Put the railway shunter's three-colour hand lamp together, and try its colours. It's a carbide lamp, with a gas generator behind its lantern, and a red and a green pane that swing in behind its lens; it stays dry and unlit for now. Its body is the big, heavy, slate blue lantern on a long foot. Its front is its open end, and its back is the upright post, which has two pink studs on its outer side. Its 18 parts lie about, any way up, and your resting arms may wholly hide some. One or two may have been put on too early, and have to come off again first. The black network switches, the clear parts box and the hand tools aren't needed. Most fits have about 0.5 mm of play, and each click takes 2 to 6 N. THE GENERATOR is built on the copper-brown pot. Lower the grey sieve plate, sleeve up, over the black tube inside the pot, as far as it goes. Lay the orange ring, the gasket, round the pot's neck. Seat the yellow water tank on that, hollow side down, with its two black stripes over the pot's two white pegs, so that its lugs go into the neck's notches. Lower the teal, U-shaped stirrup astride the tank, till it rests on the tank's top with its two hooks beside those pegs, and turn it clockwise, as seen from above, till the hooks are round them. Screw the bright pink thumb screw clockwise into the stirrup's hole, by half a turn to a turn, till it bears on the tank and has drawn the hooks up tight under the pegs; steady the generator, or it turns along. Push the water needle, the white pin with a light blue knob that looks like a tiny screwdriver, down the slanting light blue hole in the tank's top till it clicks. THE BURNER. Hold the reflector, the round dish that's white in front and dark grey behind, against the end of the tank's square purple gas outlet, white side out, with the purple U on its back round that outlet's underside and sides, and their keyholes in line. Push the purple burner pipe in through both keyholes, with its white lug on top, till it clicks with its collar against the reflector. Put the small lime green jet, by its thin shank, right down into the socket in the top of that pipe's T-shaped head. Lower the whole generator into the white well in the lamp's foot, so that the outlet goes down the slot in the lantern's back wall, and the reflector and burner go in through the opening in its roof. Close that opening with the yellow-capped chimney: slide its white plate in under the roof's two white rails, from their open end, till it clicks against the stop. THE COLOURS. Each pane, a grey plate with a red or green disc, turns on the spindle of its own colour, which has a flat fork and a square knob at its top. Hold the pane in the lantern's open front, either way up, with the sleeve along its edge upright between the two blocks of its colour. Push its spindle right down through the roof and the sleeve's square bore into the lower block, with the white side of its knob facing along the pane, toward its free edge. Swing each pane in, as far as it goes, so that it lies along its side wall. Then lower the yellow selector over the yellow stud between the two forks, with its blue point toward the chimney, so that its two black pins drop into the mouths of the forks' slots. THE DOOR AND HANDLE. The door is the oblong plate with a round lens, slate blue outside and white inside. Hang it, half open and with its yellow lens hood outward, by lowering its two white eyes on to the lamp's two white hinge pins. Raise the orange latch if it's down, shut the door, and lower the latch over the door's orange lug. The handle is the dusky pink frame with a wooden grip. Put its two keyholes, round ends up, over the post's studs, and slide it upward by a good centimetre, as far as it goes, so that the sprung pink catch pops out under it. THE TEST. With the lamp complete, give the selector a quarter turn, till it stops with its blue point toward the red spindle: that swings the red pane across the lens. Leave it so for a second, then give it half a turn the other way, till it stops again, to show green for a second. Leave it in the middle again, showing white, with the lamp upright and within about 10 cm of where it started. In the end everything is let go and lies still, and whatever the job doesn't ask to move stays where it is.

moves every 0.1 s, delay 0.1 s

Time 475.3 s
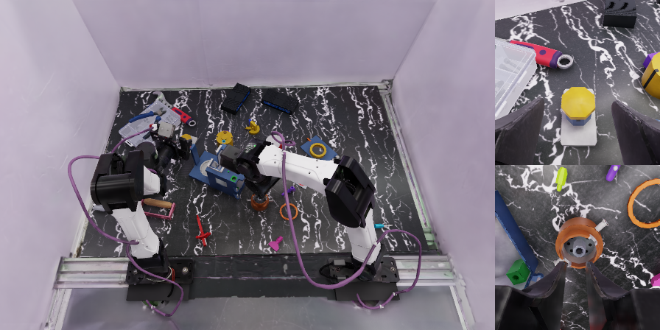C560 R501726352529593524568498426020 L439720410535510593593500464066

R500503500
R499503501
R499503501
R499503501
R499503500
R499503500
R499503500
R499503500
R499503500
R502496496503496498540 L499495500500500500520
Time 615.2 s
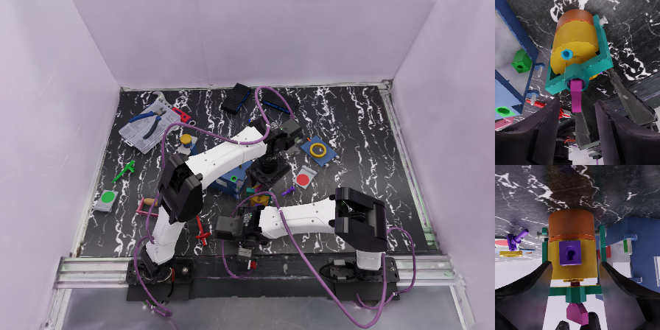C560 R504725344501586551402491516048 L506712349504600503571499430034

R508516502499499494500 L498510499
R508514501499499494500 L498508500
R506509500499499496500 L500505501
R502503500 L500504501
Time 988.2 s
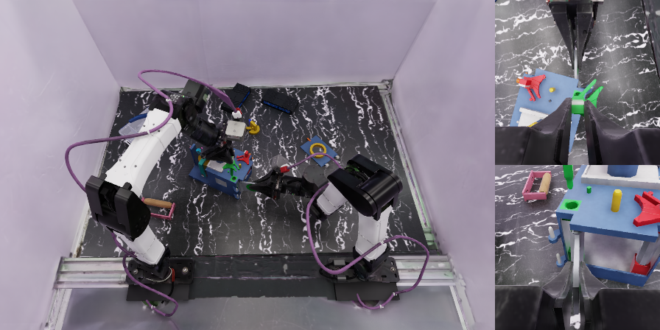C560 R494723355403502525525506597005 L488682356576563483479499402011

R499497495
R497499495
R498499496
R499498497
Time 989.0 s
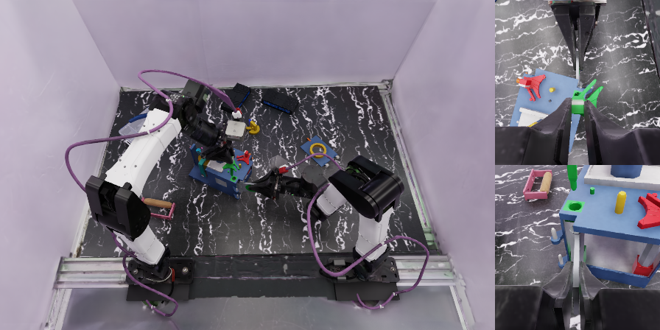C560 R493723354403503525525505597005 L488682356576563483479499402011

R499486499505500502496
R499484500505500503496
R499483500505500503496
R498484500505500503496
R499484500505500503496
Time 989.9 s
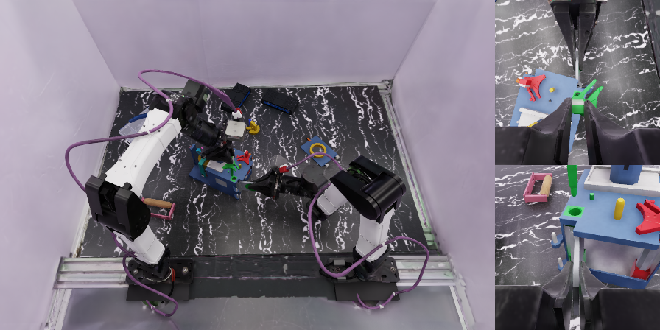C560 R493721354403502525525504597005 L488682356576563483479499402011

R497486500506500505496
R497493500504500504496
R497499499502500503496
R497507499500501502496
R497515498497501501496
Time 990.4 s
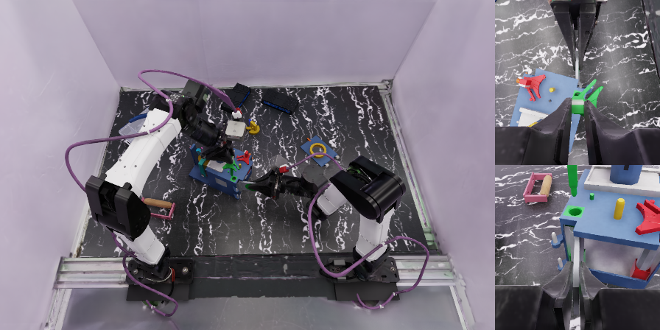C560 R493722355403501525525504597005 L488682356576563483479499402011

R497524497493501499496
R498531496490500497496
R500537495487500495496
R501541493485500493496
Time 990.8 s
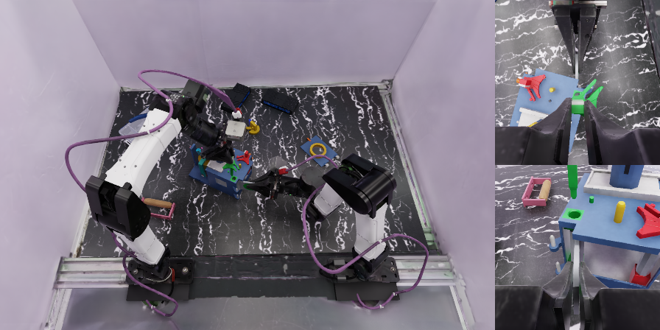C560 R491722355403498525525502597005 L488682356576563483479499402011

R502545492484501491496
R502548492483501491496
R503551491483501490496
R503553491482501490496
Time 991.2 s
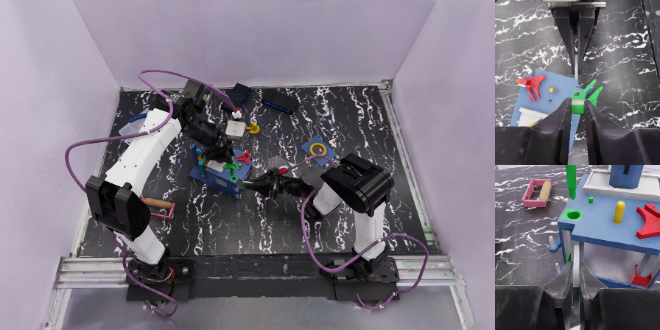C560 R491722355403497524524503597005 L488682356576563483479499402011

R504556490482501489496
R506556488482501489496
R507553486483501489495
R506552486484501489496
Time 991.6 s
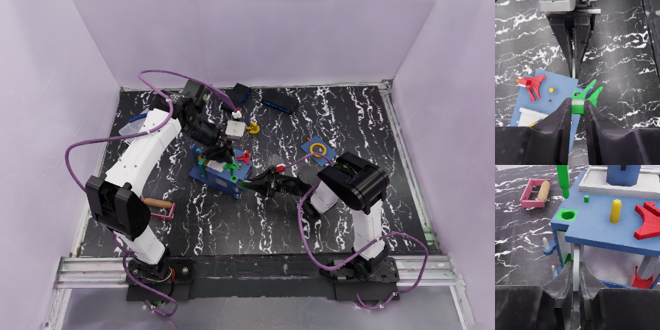C560 R489723357403497524524506597005 L488682356576563483479499402011

R507552485484501489496
R507552485484501489496
R508552484484501489496
R509552484484500489496
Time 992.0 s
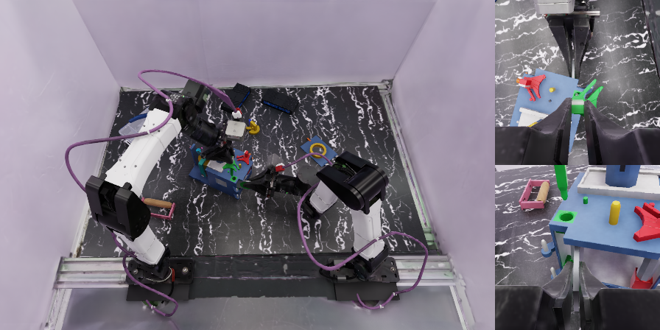C560 R489723357403497525524506597005 L488682356576563483479499402011

R509552484484500489496
R509552484485500489496
R509552484485500488496
R509552484485500488496
R509552484485500488496
R509552484484500488496
R509552484484500488496
R509552484484500488496
R509552484484500488496
R500500500500500500496
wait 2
R501502499
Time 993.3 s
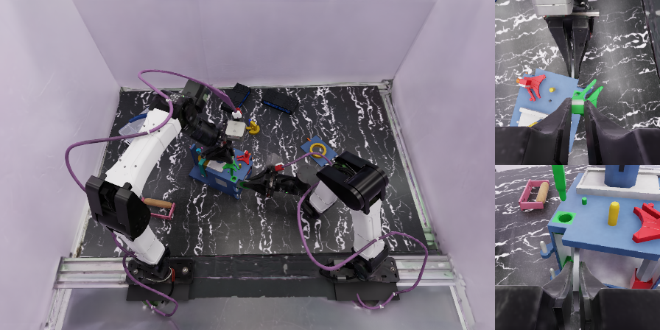C560 R488723357403497525525506597005 L488682356576563483479499402011

R501502498
R501502499
R501502497500500499496
R502502495501500498496
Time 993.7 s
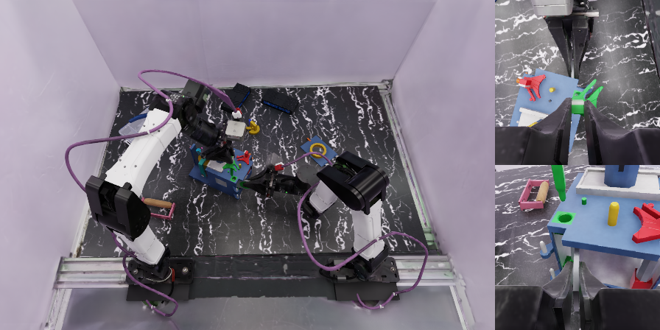C560 R488723357403498525525506597005 L488682356576563483479499402011

R502502494502500497496
R503502493502500497496
R503502492502499497496
R503502491502499497496
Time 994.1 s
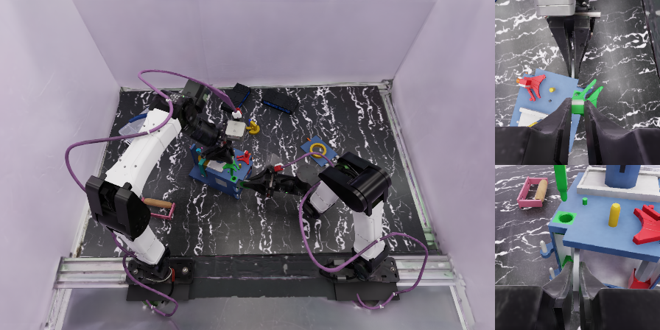C560 R489723357403499525525504597005 L488682356576563483479499402011

R503502490502499497496
R503502489502499497496
R503503491
R503503493
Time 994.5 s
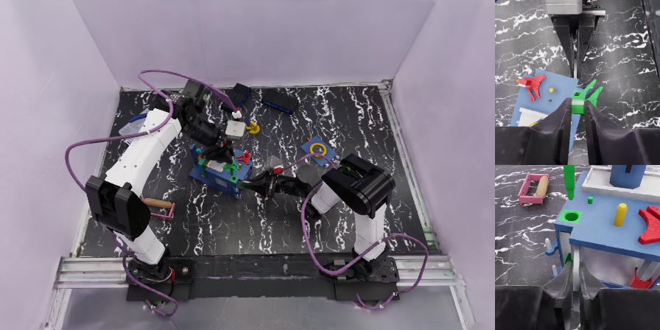C560 R489723356403501525525501597005 L488682356576563483479499402011

R502503494
R502503494
R502503494
R502503494
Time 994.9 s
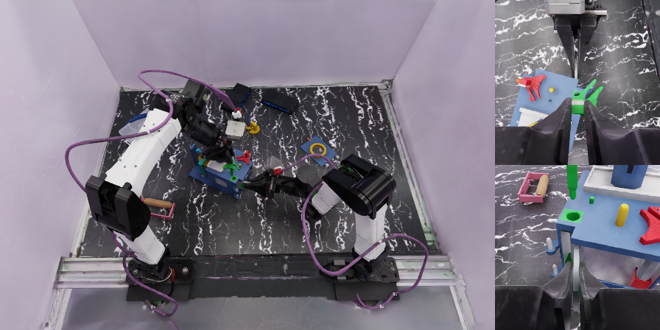C560 R489723356403501525525500597005 L488682356576563483479499402011

R502503495
R501503497
R501502499
R501502500
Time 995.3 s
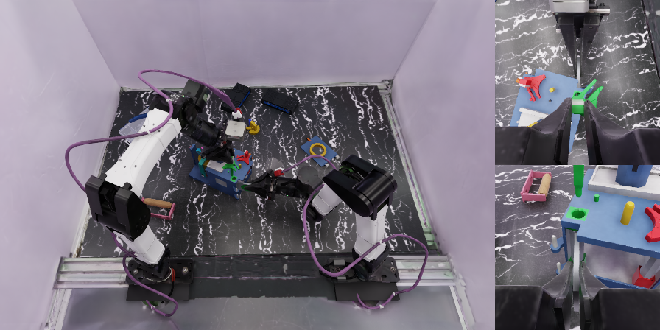C560 R490723355403501524524500597005 L488682356576563483479499402011

R501502500
R500502500
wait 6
R500502501 L499501500
R501502502 L498502501
R501502503 L498503501500500499490
R501501503 L499504500
R501502503 L499506500499500498490
R500502503 L499507500
R500502502 L500507500
R500501502 L501506500500501497490
R500501502 L501506499500501496490
R500502502 L501506499500501496490
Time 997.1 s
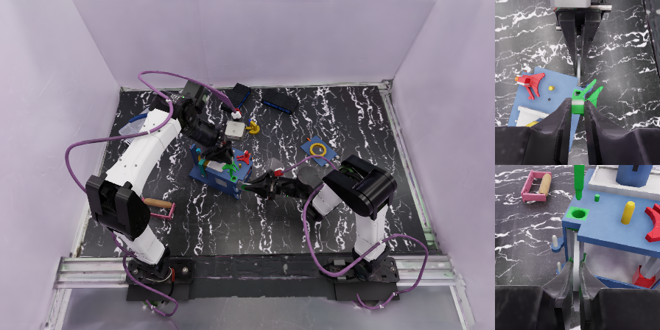C560 R490723355403501524524500597005 L487683356576563483480498402011

R499501501 L501506499500501496490
R499501502 L502503499501501496490
R499501502 L502502499501501496490
R499501502 L501501499501501496490
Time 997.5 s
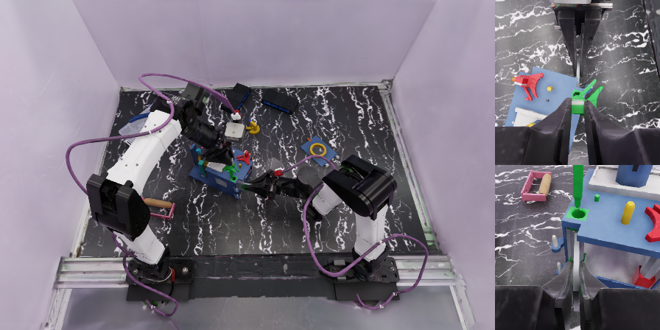C560 R490723355403501524524500597005 L487685356576562483480497402011

L501499499501501496490
L501499498501501497490
L501500498501501497490
L501499498501501497490
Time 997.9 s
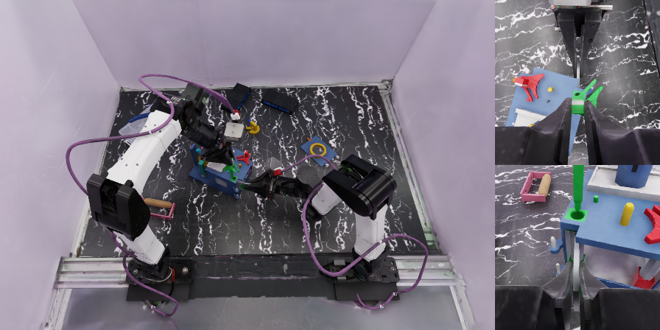C560 R489723355403501524524500597005 L487686356577561482480497402011

L501498498
L500496499
L500497499
hold
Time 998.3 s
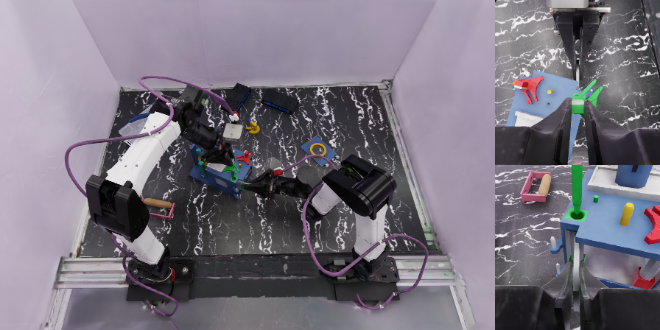C560 R489723355403501524524500597005 L488685356578560482479498402011

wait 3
L500501500
L501501499500501501490
L501502499
L501503499
L501504499
L501505499
L501506500
L501505500
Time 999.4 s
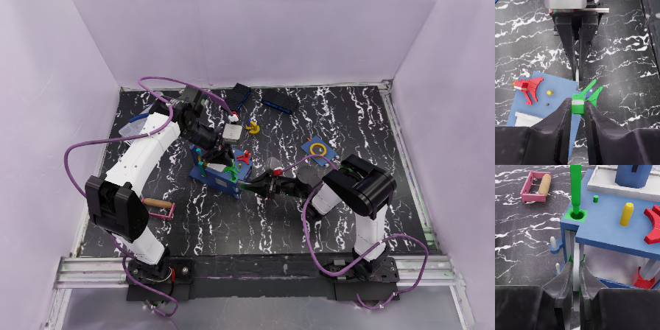C560 R489723355403501524524500597005 L487685356579559482479499402011

L501505500
L501505500
L501504500
L501502500
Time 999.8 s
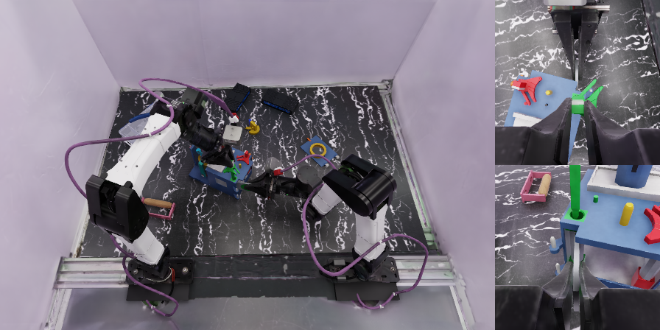C560 R489723355403501524524500597005 L487687356578559482479498402011

hold
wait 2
L500504500
L499507500
L499510500
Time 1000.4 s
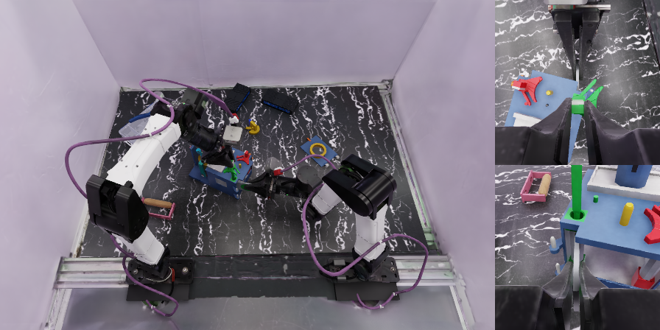C560 R489723355403501524524500597005 L488688356578559482479499402011

L499510500
L500506500
L499506500
L499506500
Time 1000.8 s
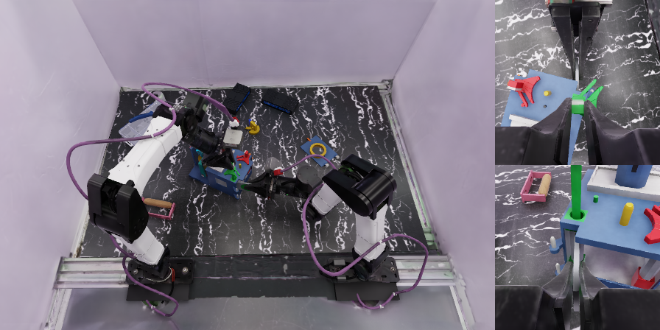C560 R489723355403501524524500597005 L488691356578559482478499402011

L499506500
L500506500
L500507500
L499505500
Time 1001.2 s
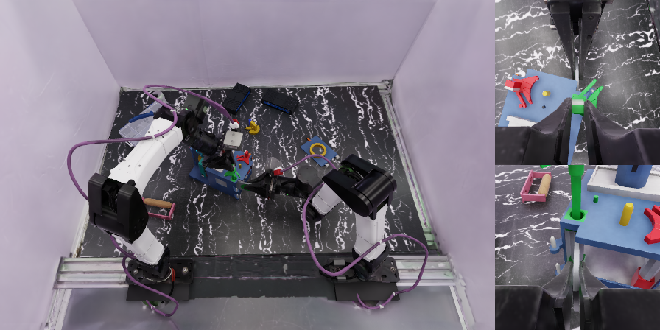C560 R489723355403501524524500597005 L488693356578559482478499402011

L499504500
L500503501
L500503501
L500502501
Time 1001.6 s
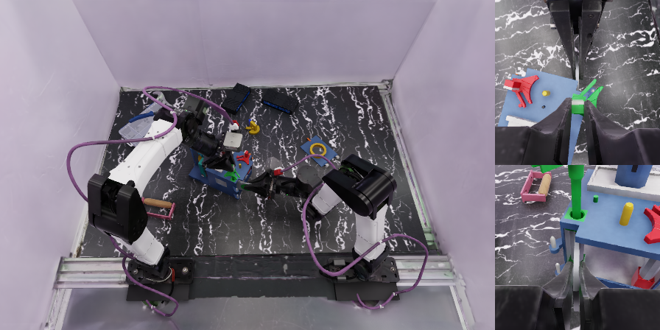C560 R490723355403501524524500597005 L488693356579559482478499402011

L500502500
L500502501
L500502501
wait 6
R500501499500500500514
R500501499500500500506
R500501499500500500505
R500495500
R500491500503500502500
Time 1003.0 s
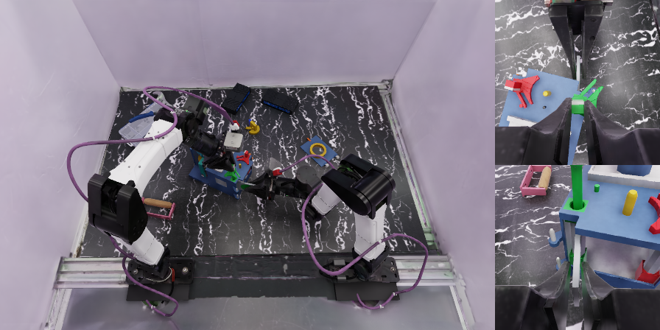C560 R490726355403504524524502597011 L488693356578559482478500402011

R500491500503500502500
R500492500503500502500
R500492500503500502500 L499502500499497502490
R500492500503500502500 L499503500499495502490
R500492500503500502500 L498505500499500502490
R500494500 L498505500500505501490
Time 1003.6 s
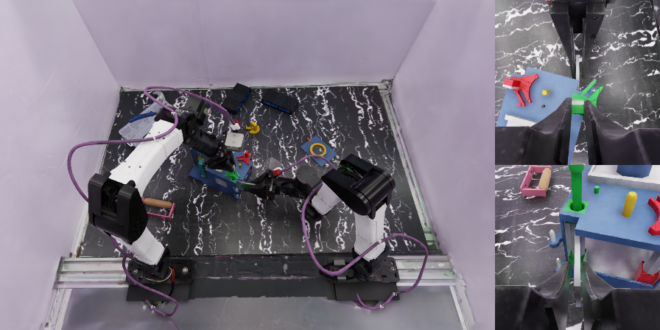C560 R490725355403503524524501597011 L488694356578560483480498402011

R500495500 L498506499501502500490
R500498500 L499509500501497500490
L498510499501500499490
L497510499502504499490
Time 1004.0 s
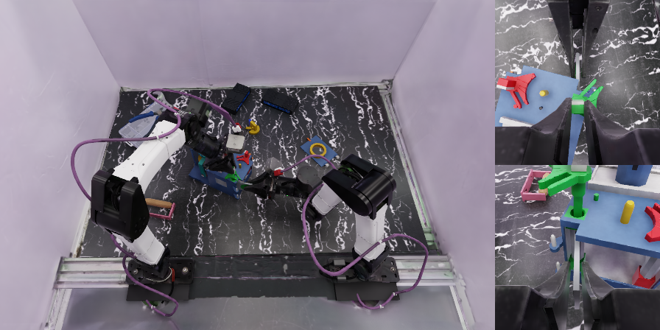C560 R490724355403501524524500597011 L488698356577561482479497402011

L498508499502501499490
L499512499501497499490
L499513499501500500490
L498506500501504499490
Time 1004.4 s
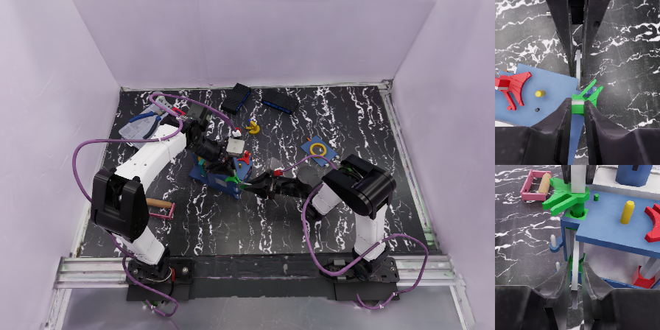C560 R490724355403501524524500597011 L488703356577561482479497402011

L498499500502501499490
L499499499501496500490
L499498500501499500490
L497499500501504500490
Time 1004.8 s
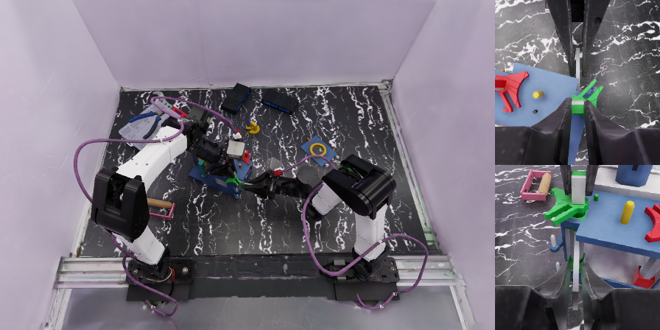C560 R490724355403501524524499597011 L488704356578560482479498402011

L497500500501501500490
L497500501501496500490
L498502499500499500490
L498503499501504500490
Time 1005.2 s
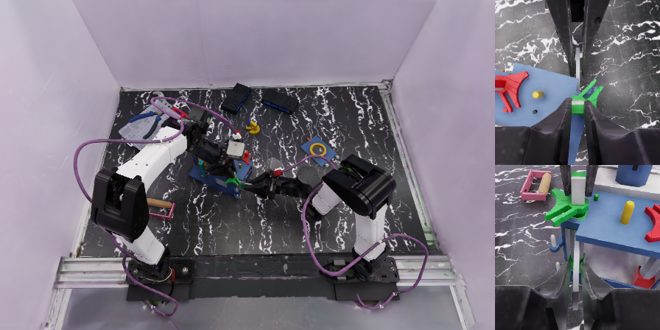C560 R490724355403501524524499597011 L488704356578560482479498402011

L497506499500503501490
L496508499500501501490
L496511500499499502490
L496511500
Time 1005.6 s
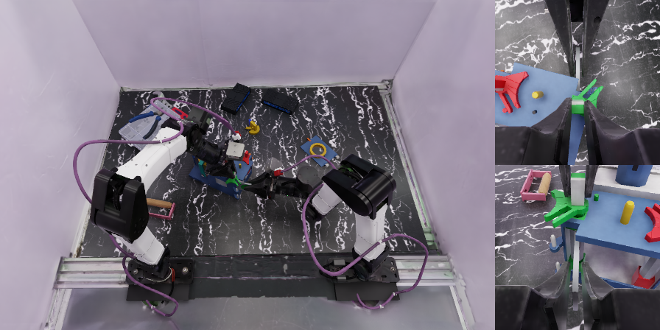C560 R490724355403501524524499597011 L488705356578560482478499402011

L496511500
L496510500
L496509500
L496509500
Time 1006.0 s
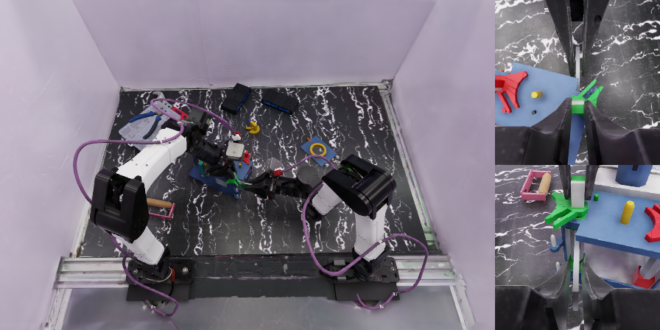C560 R490724355403501524524499597011 L488705356578560482478499402011

L496508500
L496507500
L496505500
L496505500
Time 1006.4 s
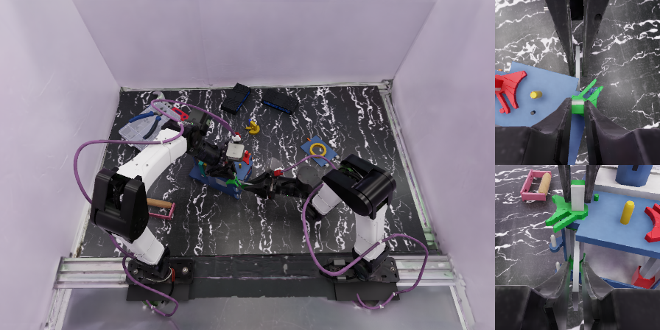C560 R490724355403501524524499597011 L488706356578560482479499402011

L497505499
L497505499
L498505499
L498504499
L498504499
L498504499
L498504499
L498504499
L498504499
L498504499
R500501499499500500527 L498504499
R501501498500500499527 L498504499
R501501498500500499520 L498504499
R501501499 L498504499
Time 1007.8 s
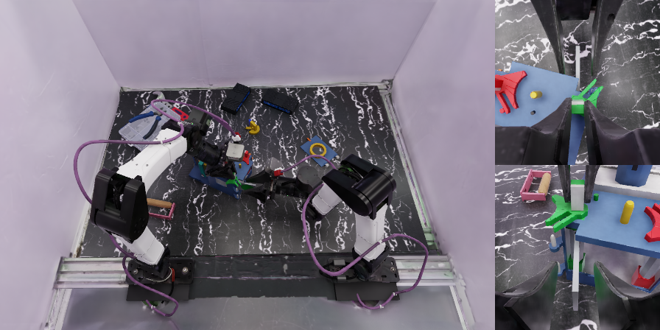C560 R490724355403502524524500597037 L488706356578560482479499402011

L498504499
L498504499
R510494498 L498504499
R517491496 L498504499
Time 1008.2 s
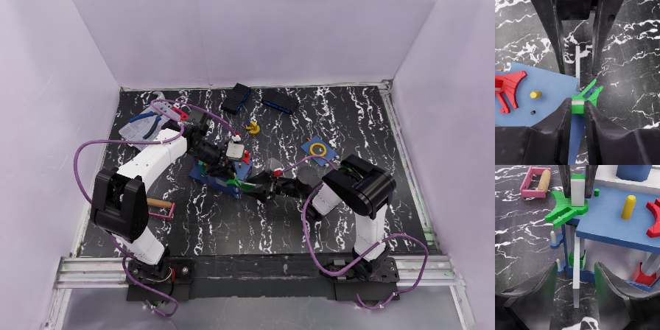C560 R490725355403503524524500597037 L488706356578560482479499402011

R521488494 L498504499
R515489497 L498504499
R512493495 L498504499
R510497494500497500500 L498504499
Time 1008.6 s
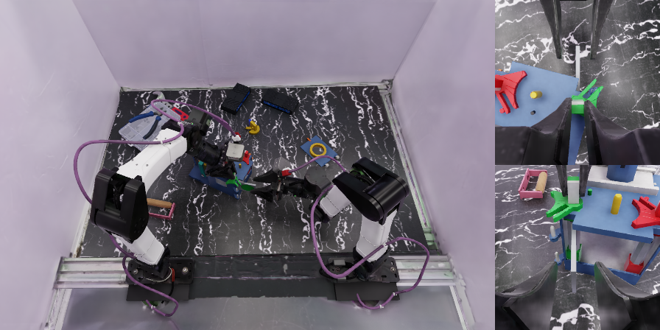C560 R495722355404502527527499596037 L488706356578560482479499402011

R511498493499497500500 L498504499
R511495495500497500500 L498504499
R509494495500497500500 L498504499
R509495494500497500500 L498504499
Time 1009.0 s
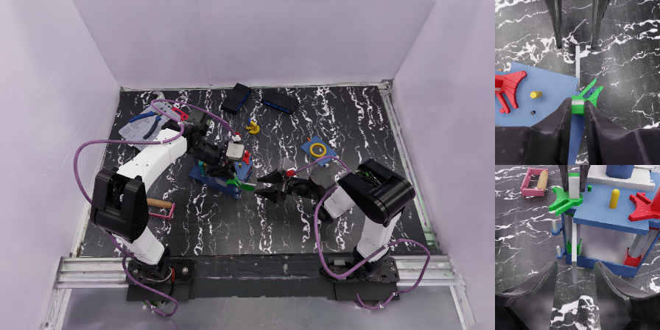C560 R499721354404502527527499596037 L488706356578560482479499402011

R509496494500497500500 L498504499
R507499494499497500500 L498504499
R504500496499497500500 L498504499
R502500496499497500500 L498504499
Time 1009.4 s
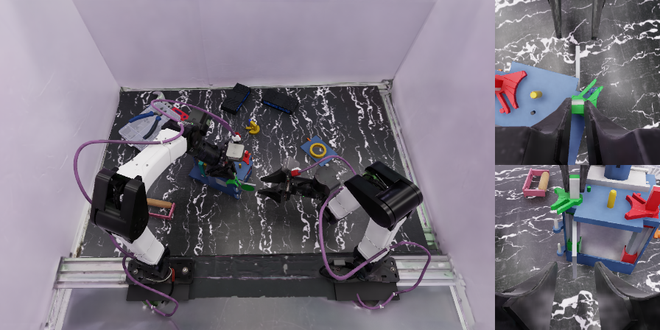C560 R501719353404502526526499596037 L488706356578560482479499402011

R501500496499497500500 L498504499
R501500497 L498504499
R501500497 L498504499
R501500497 L498504499
